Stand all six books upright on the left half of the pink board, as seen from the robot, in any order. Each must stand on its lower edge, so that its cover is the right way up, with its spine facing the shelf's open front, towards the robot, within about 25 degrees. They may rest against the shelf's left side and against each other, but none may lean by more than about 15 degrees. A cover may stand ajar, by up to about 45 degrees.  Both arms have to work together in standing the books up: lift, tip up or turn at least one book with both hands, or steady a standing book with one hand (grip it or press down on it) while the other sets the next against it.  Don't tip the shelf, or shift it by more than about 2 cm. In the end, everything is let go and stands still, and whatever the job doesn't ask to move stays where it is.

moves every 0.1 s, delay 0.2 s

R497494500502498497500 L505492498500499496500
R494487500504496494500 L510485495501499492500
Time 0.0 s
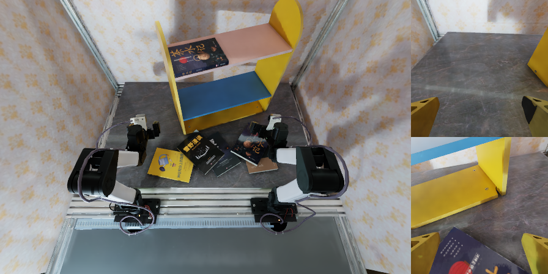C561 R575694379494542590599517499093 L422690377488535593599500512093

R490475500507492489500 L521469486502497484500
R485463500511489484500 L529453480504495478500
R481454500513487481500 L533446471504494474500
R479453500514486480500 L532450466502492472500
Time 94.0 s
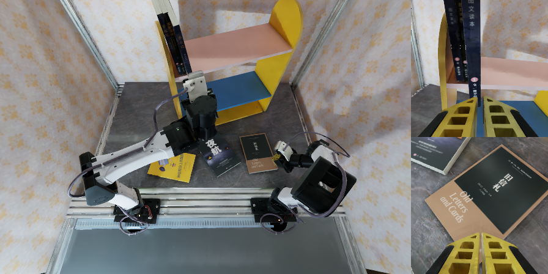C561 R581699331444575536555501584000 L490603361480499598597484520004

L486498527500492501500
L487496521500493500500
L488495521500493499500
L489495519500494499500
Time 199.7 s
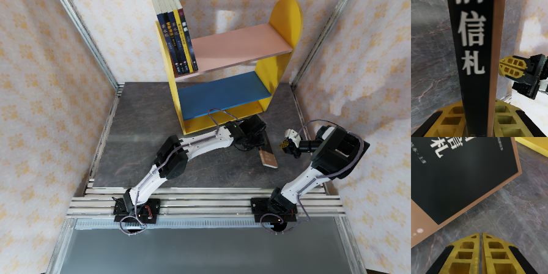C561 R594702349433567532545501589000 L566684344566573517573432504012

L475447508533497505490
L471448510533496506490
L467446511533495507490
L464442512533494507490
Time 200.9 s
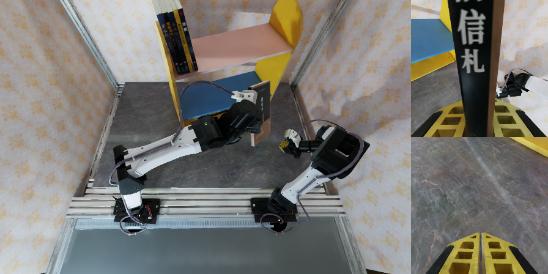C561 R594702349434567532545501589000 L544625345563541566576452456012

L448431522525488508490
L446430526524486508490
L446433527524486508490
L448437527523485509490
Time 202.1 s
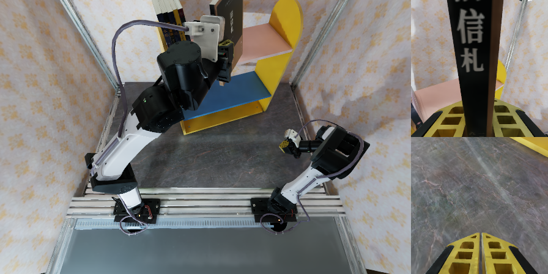C561 R594702349434567533545501589000 L512567356544494590588486455012

L506516515499494505490
L506515514499495504490
L505511510499496503490
L501503504
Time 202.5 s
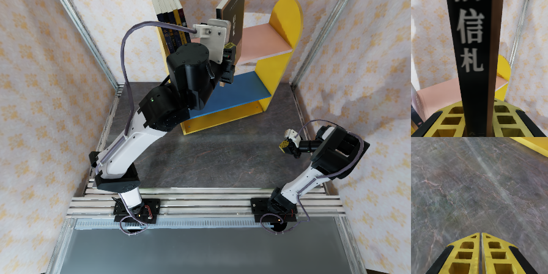C561 R594702349434567533545501589000 L513570358541497591590491458012

L498498501
L497495499
L498495498
L498495498
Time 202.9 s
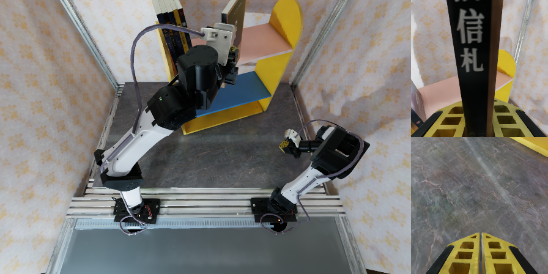C561 R594702349434567533545501589000 L515573361539499592592493461012

L498496499
L499498499
hold
hold
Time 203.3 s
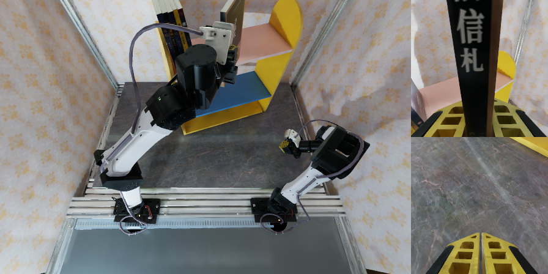C561 R594702349434567533545501589000 L514572360539498592592493461012

hold
L496500505501496499490
L491500510502491499490
L487501514502487498490
L486504518502484499490
L488510519500483501490
L490516520499483503490
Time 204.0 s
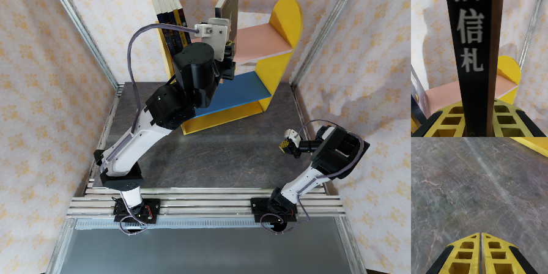C561 R594702349434567533545501589000 L511569362532494595594490468012

L492520520498483504490
L490517518499483504490
L487516517499482503490
L486517517498482503490
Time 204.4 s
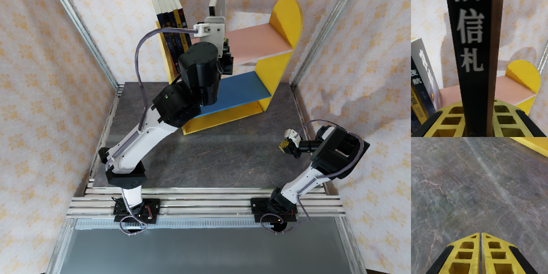C561 R594702349434567533545501589000 L507571367516493598598489483012

L487521518497482504490
L488524519496482504490
L488523516496483504490
L487520513497484504490
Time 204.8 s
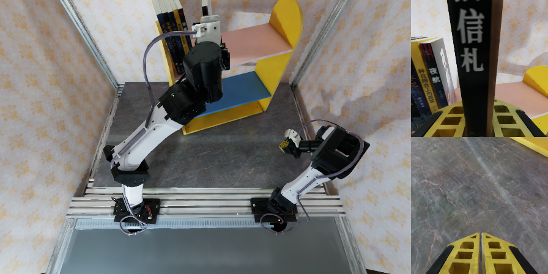C561 R594702349434567533545501589000 L501573371498493600599488501012

L486517510497484504490
L486517510497484504490
L489524511495484505490
L492529512494484506490
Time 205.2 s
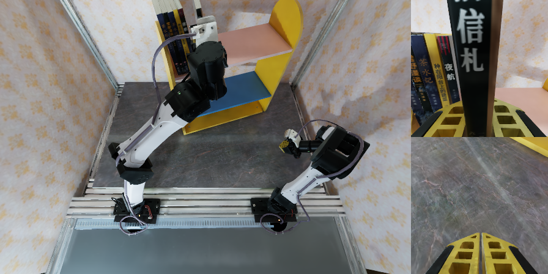C561 R594702349434567533545501589000 L496575374481493598597486517012

L496529511493489506490
L499527509493494506490
L503525507493498506490
L504525507492499507490
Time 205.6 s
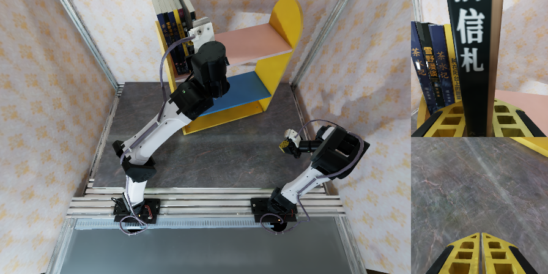C561 R594702349434567533545501589000 L491578377468494594594484531012

L504528507491499507490
L502530507491500505490
L500529506492500503490
L498527506493500501490
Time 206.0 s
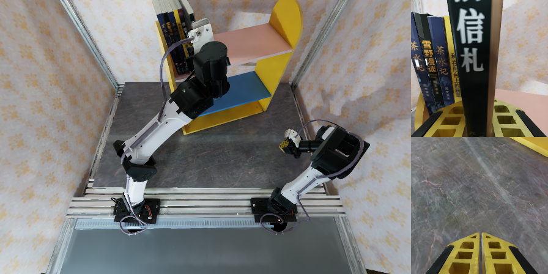C561 R594702349434567533545501589000 L491579377467496594593482532012

L497524505494500501490
L497521504495500502490
L496519504495499504490
L495516502495499505490
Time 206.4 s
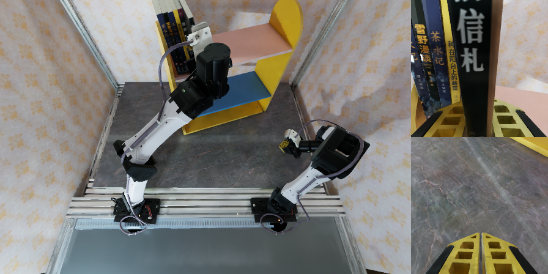C561 R594702349434567533545501589000 L492582378469498595593478530012

L495508498496499504531
L495506496496500504531
L495506496496500504523
L496507497496500505500
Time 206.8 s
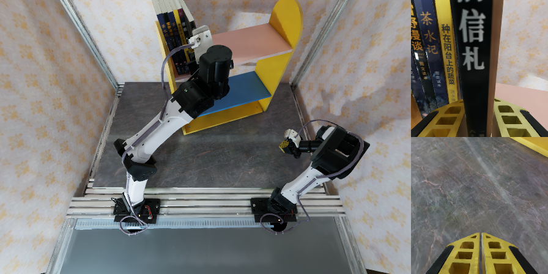C561 R594702349434567533545501589000 L492585380468499595593478531030

L500510500495500506500
L503512502495500506500
L506510497496501506500
L508505490498502503500
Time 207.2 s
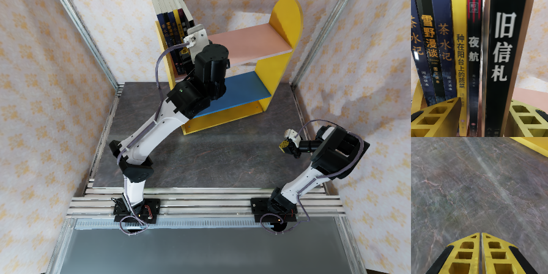C561 R594702349434567533545501589000 L490584378468500595593479531042

L512509482500504502500
L514512474501506501500
L516513468503507498500
L516506469506506494500
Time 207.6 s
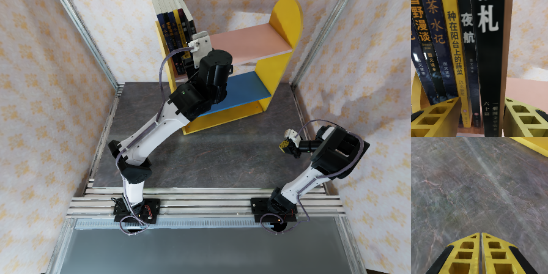C561 R594702349434567533545501589000 L491590376470503595594487531042

L512501476506504492500
L510502483506503492500
L508504488505502493500
L507505489505502494500
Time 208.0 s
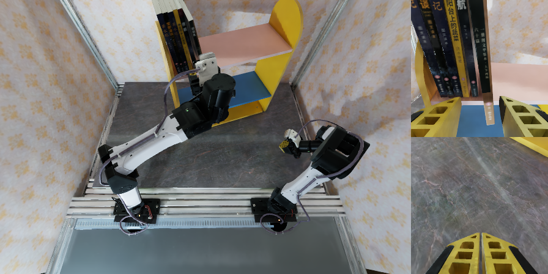C561 R594702349434567533545501589000 L496597368476503597597489524042

L507501490504502494500
L506496492504502494500
L504494493504501494500
L503496493504501495500
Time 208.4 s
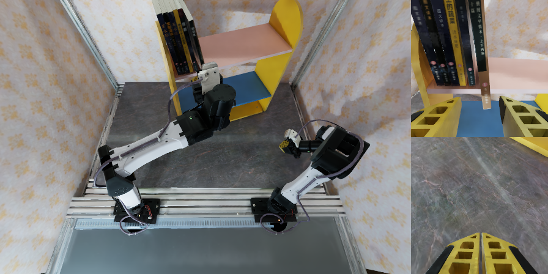C561 R594702349434567533545501589000 L498602366478502598597488522042

L504499493503501495500
L505499493503501496500
L505499494503501495500
L504497495503501495500
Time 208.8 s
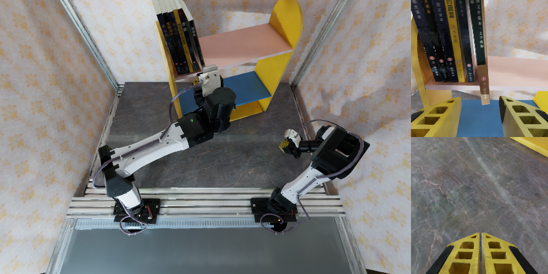C561 R594702349434567533545501589000 L499604366479501598597487521042

L503495495503501496466
L502492495503501495466
L502493495503501496483
L502492494503501496500
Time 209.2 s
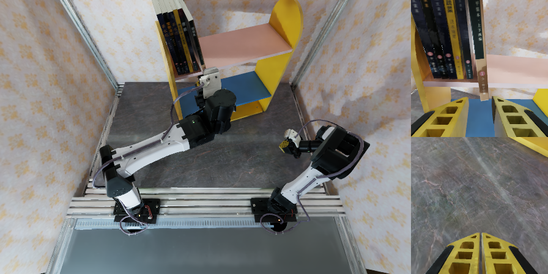C561 R594702349434567533545501589000 L499605365479501598597487521015

L502492494503501496500
L501492495502501497500
L500494497502500497500
L499497499
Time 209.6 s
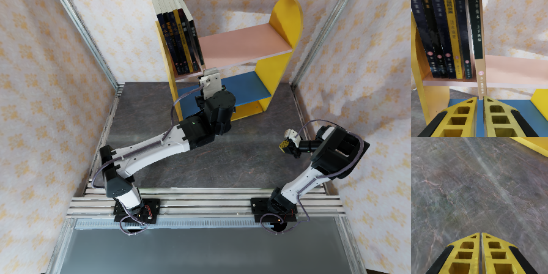C561 R594702349434567533545501589000 L500605365480500598597485520005

hold
hold
L501502500
hold
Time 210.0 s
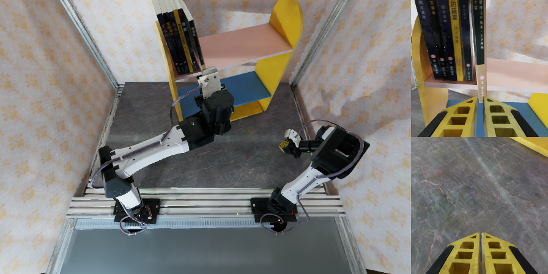C561 R594702349434567533545501589000 L500603364479499598596482520005

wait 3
L501501506500499499500
L501502512500497498500
L499502517500496497500
L499501520500495498500
L496505529500492499500
L496509534499491502500
L499511529498493502500
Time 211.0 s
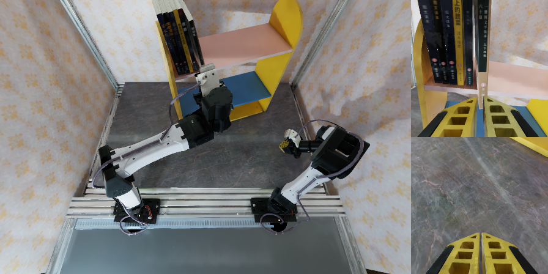C561 R594702349434567533545501589000 L498601366477498597595478522005

L499509527498494502500
L498508524498495502500
L497509526498494502500
L498511522498495502500
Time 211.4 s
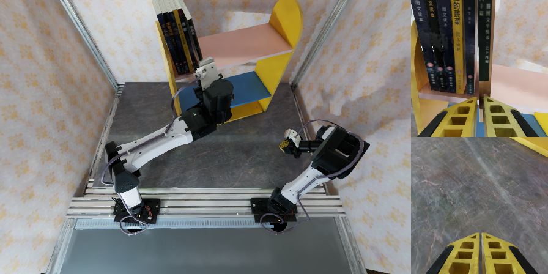C561 R594702349434567533545501589000 L497601372471498596593477528005

L500512521498496503500
L500513520497496503500
L500513522497496503500
L499513523497495503500
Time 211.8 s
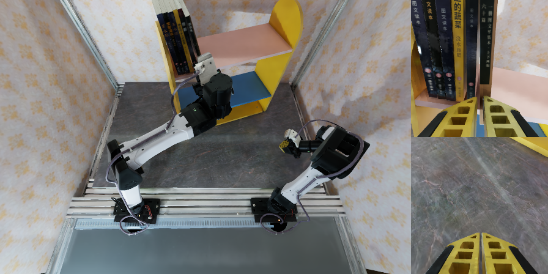C561 R594702349434567533545501589000 L495600375468498595592476531005

L499514522497496504500
L499515522497496504500
L500515519497497504500
L502514517497497504500
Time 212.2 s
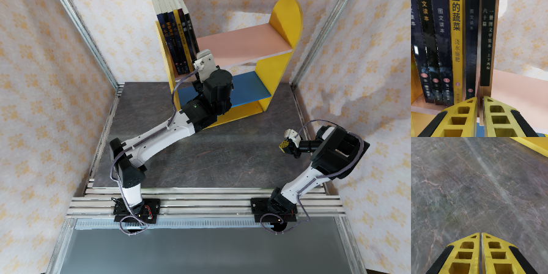C561 R594702349434567533545501589000 L494600378465498594591476533005

L503514515497498504500
L504514514497498504500
L504514514497498504500
L504514514497498504500
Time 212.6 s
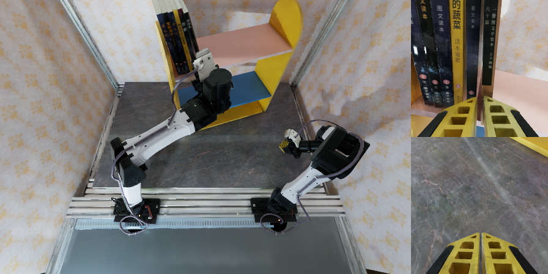C561 R594702349434567533545501589000 L493600379464498593591476534005

L503513512497499504500
L502510508497499503500
L501504503
hold
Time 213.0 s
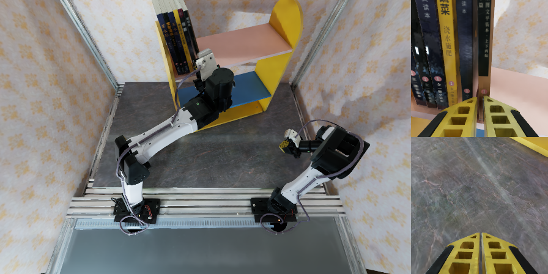C561 R594702349434567533545501589000 L494603382463499593591479536005

hold
L501498499
L501497499
L501497499
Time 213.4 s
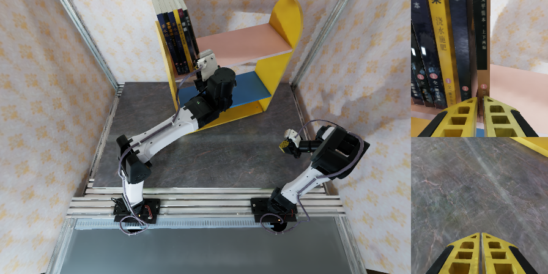C561 R594702349434567533545501589000 L494604383462500593591481537005

L501498499
hold
hold
L503499493
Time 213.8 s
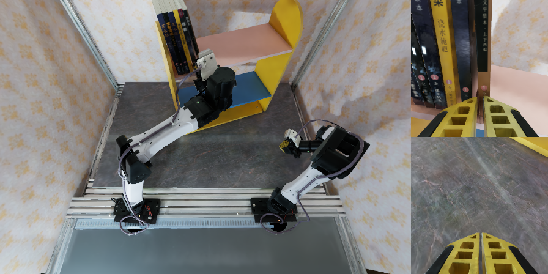C561 R594702349434567533545501589000 L494604383462500593591480537005

L506499487
L510502474499506502520
L514505462497511504520
L510504463498511504511
L505500463498514502520
L500502465498516501520
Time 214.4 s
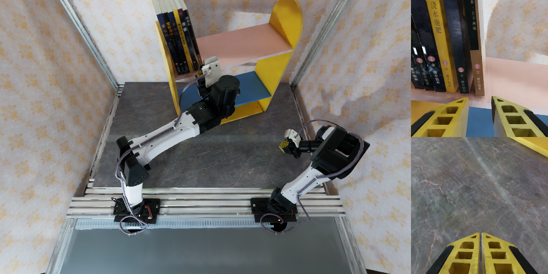C561 R594702349434567533545501589000 L499608377468501595594486532024

L502511466497520503530
L506519468496522504521
L508523475496522503527
L508521481496520502517
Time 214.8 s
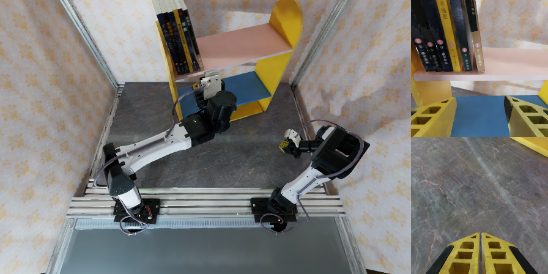C561 R594702349434567533545501589000 L500613368481504598598493519058

L506516485497518500509
L505504487500514497500
L503500488500512497500
L502498490501510496500
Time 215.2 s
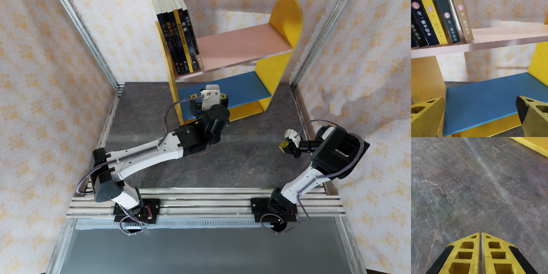C561 R594702349434567533545501589000 L502623364497511599600501503080

L500498490501510496500
L499498491502509496500
L499495492502507496500
L498493493503507496500
